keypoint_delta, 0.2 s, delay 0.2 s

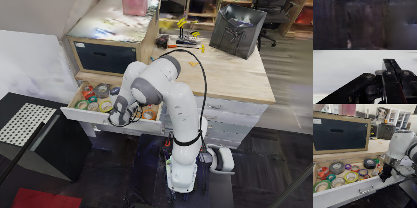R -223 1034 680, 0 100 5, -98 -1 18, 0. Camera 973, 0 77 63, 100 0 0

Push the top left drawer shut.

R502499500501501499501501499
